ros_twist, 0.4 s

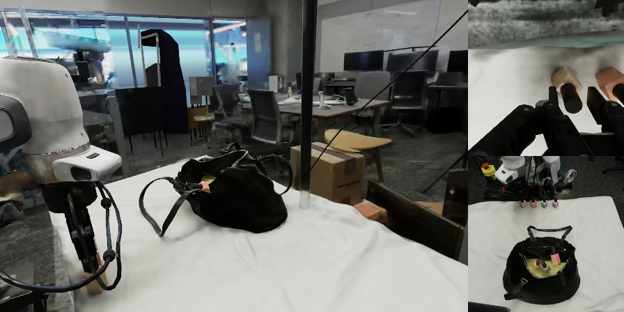R 315 33 71, 1 0 -100, 0 100 0, 36. Camera 322 -468 395, 51 80 -32, 83 -55 -5

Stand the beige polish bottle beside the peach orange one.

twist: {linear: {x: 0.000, y: -0.001, z: 0.159}, angular: {x: -0.01, y: 0.03, z: 0.02}}
gripper: {position: 0.050}
